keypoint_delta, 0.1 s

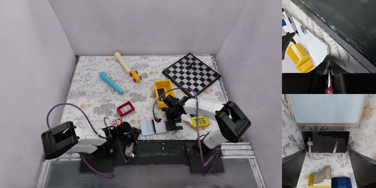R 199 937 367, -21 98 -5, -15 2 99, 91. L -13 942 306, 73 67 12, -66 74 -10, 0. Camera 953, 0 85 53, 100 1 0

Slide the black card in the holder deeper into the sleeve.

R491479498497500496495500505 L499502500500500498500500499
